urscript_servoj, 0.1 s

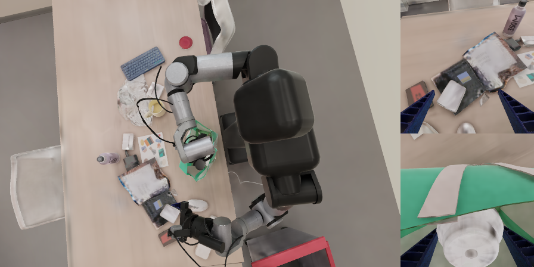R joints -93 -27 73 -106 -86 87 34, 252 36 189, 1 -1 -100, -42 -91 1, 92. L joints -3 29 24 -127 45 75 99, 439 322 222, 79 -19 -59, -23 -97 1, 103. Camera 253 41 1094, -2 -10 -100, -98 18 0
servoj([-1.6289, -0.4776, 1.2660, -1.8458, -1.5061, 1.5248, 0.5947]) # right
rq_move(27) # right
servoj([-0.0602, 0.4982, 0.4157, -2.2160, 0.7873, 1.3145, 1.7264]) # left
rq_move(0) # left

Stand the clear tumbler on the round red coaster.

servoj([-1.7017, -0.5045, 1.1846, -1.8535, -1.5993, 1.5890, 0.6015]) # right
rq_move(128) # right
servoj([-0.1212, 0.5126, 0.3964, -2.2426, 0.7514, 1.4612, 1.5688]) # left
